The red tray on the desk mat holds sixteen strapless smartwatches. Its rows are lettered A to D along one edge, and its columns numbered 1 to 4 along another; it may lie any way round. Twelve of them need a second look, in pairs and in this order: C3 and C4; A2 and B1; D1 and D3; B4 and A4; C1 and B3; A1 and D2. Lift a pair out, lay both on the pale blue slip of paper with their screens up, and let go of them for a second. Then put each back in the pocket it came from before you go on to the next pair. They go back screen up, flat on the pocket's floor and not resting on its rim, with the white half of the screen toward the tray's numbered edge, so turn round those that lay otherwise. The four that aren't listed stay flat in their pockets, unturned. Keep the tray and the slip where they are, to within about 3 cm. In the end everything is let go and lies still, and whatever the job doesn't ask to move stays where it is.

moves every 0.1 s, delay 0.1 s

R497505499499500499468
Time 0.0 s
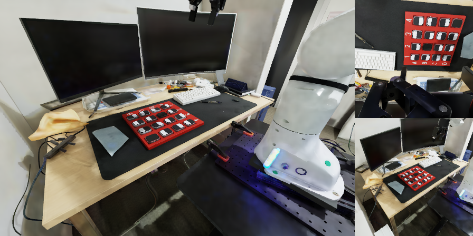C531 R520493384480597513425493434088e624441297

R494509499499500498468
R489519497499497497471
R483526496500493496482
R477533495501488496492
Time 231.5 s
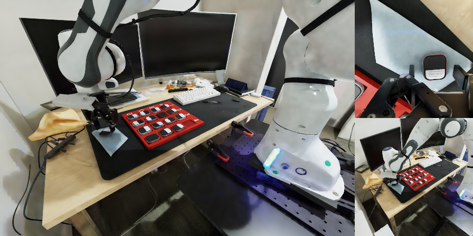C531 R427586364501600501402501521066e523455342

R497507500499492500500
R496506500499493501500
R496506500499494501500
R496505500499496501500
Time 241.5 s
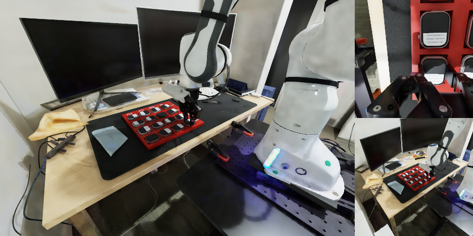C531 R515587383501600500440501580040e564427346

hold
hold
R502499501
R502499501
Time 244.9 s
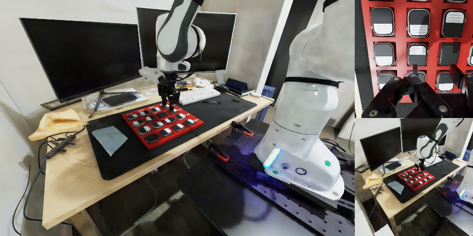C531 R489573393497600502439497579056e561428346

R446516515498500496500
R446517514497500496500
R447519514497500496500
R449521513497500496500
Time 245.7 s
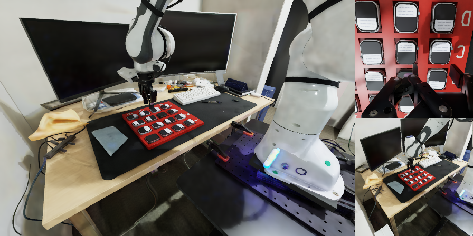C531 R465576403498600502439497579056e543438351

R481522502497500497500
R485523500497500498500
R488521499497500498500
R491521498497500498500
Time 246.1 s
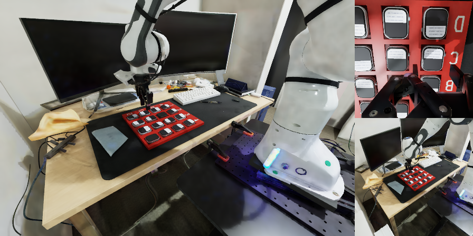C531 R461579404499600503439497579056e539441352

R492521498497500498500
R493519497497500499500
R493519497497500499500
R493518497497500499500
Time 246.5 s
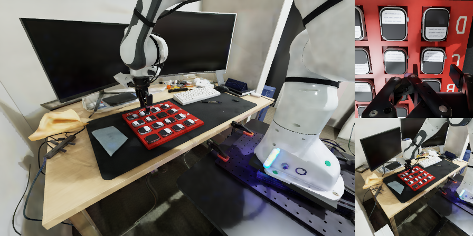C531 R461582404500600502439498579056e537443352

R493517498
R493517498
R493516498
R493515498
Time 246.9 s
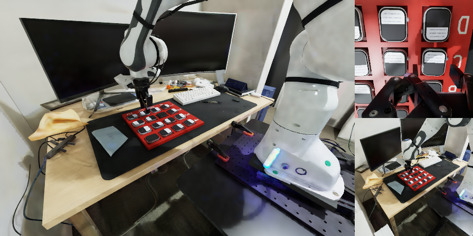C531 R461583404500600502439499580056e536444353

R493514498
R493513498
R494512498
R495509499
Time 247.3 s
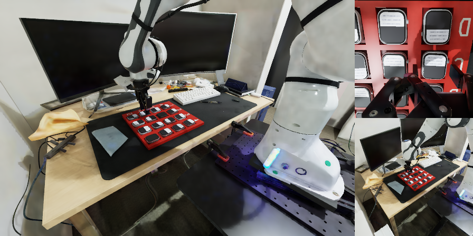C531 R460585404500600500440500580056e535445353

R497505500
hold
R500498500
R501497500
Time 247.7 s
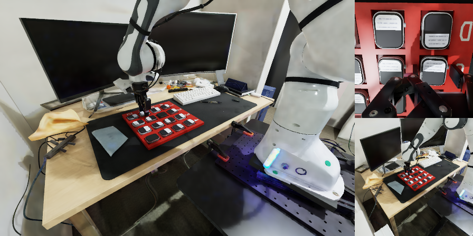C531 R459588404500600500439500579056e533447354

R502497499
R503497498
R503497498
R503497498
R503497498
R503497498
R503498498
R503498498
R503498498
R503499498
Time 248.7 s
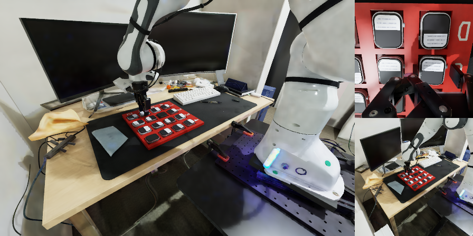C531 R459587404500600500439500579056e533447354

R502499499
hold
hold
hold
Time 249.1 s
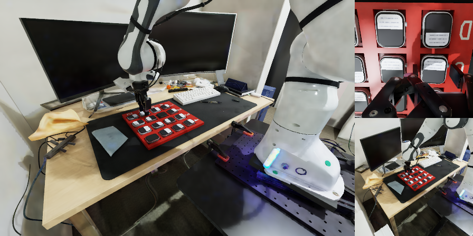C531 R459587404500600499439501579056e534446354

hold
R500501500500499500472
R499501500500499500472
R499501500500500500475
R500501501500500500485
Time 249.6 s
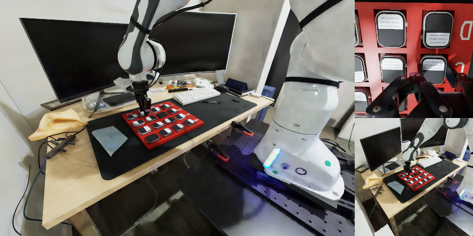C531 R459587404500600499439501579041e534446354

R500501501500500500487
R500501501500500500487
R500501501500500500487
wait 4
R500495501
R499490501
R495482494500495500490
R490475488500491500490
R484474479501484500490
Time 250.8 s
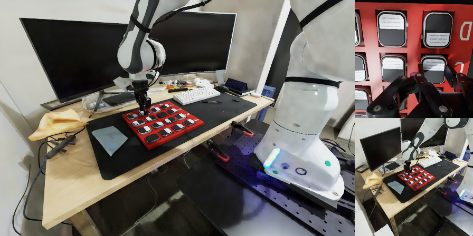C531 R459585403500600499437501578040e534446354

R479477473501478500490
R476483469501475500490
R475488468501473499490
R475492469502473499490
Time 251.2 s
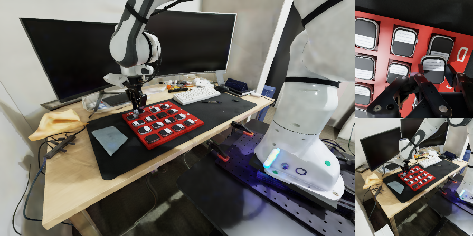C531 R453580396499600498423501563040e536443351

R474494470502473499490
R474496471502473499490
R473498471502473499490
R472501472502473499490
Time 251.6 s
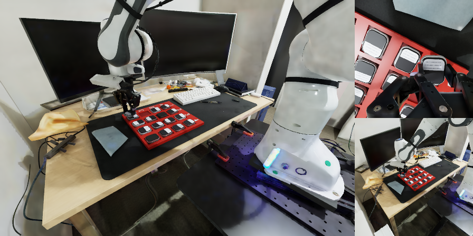C531 R446577386500600498408500540040e535444349

R471505472502473499490
R470508472502473499490
R469510472502473499490
R469512472502473499490
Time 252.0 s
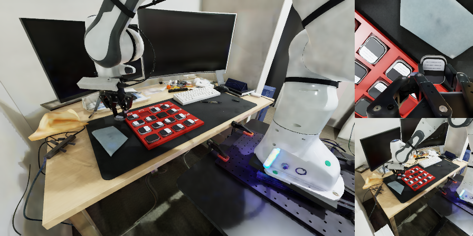C531 R439577376500600499401500514040e533445348

R470514473501473500490
R476512481501480500490
R478514485502481499490
R480514488502481499490
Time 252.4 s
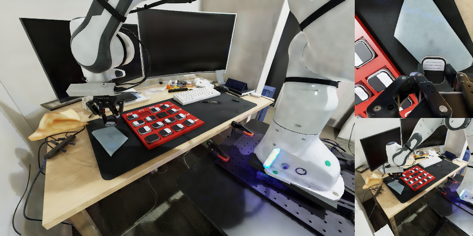C531 R433579368500600498401499490040e529448347

R483513490502483499490
R485515491502481500490
R487515493502480500490
R488514495502483500490
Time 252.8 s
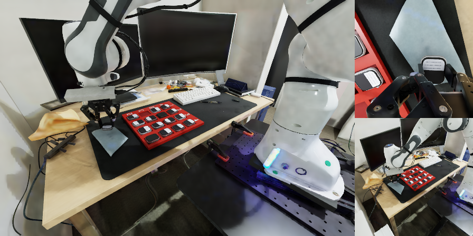C531 R430581365500600498404500472040e527451347

R489514498502482500490
R490514500501480500490
R491513501501483501490
R491513502501484501490
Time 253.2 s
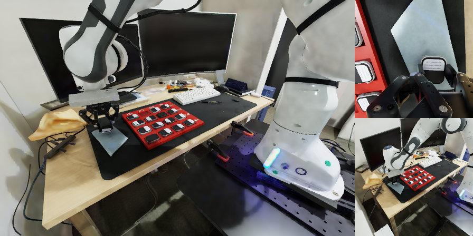C531 R429584364501600499411501454040e525453348

R491512502501485501490
R491511501501487501490
R491511501501490502490
R491510501501493502490
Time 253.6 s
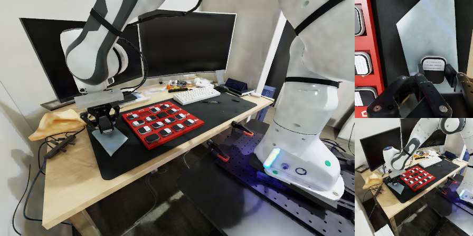C531 R429586364502600499418501443040e525454349

R490509501502496502490
R490508501502498502490
R489507500
R489507500
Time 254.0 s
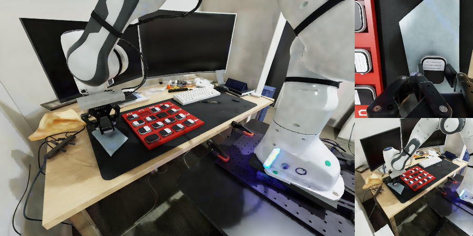C531 R429587364502600499420501440040e525454350

R490507500
R491506500
R494505500
R496503499
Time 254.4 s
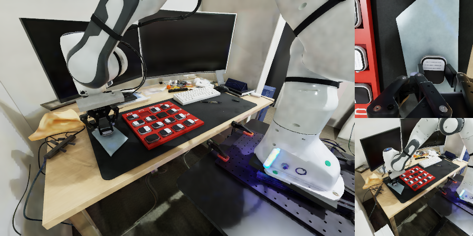C531 R427588364501600500421501438040e524456350

R498500499
hold
hold
hold
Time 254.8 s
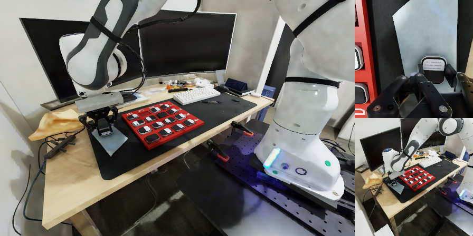C531 R426588364500600500421500438040e523456350

R502499501
R502499502
R502500502
R502500502
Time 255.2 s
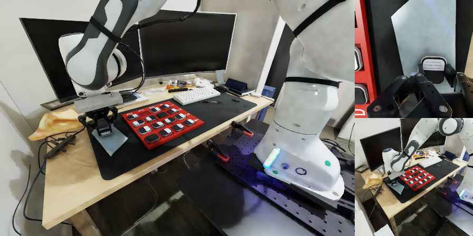C531 R426588364500600500421500439040e523456350

R502499501
hold
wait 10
R502499500500500500516
R501499500500500500516
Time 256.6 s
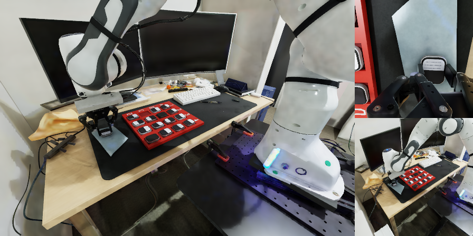C531 R426588364500600500421501439040e523456350

R501499500500500500516
R501499500500500500507
hold
hold
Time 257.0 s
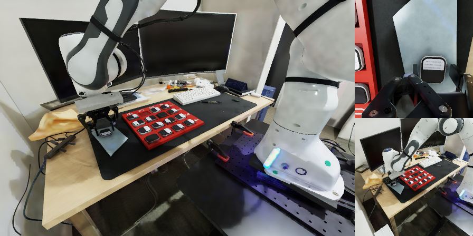C531 R427588364500600500421501439056e523456350

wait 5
R499495500
R499490500
R506482503499496500500
R514476505499492500500
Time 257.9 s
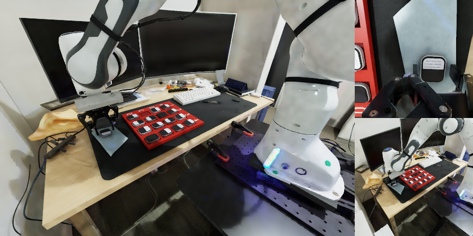C531 R427587364500600501421501439056e523456350

R528476510499485499500
R538478513499480499500
R545482515499477498500
R548486515499475499500
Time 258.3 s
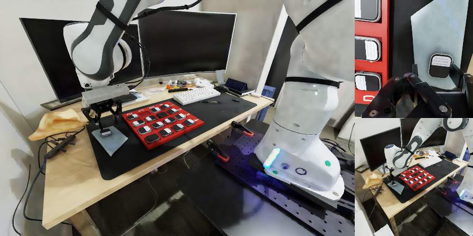C531 R431582367500600501426501432056e528450350

R547489514498474500500
R546491514498474501500
R545492514498474502500
R545493514499474502500
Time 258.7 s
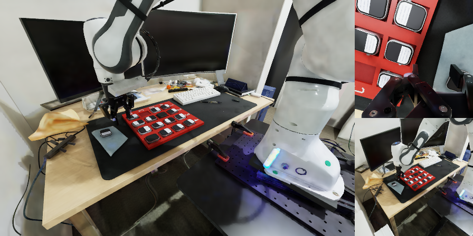C531 R446579372502600501446502416056e537443352

R544494514499474502500
R543494514499473502500
R542495514499473502500
R542495515499474502500
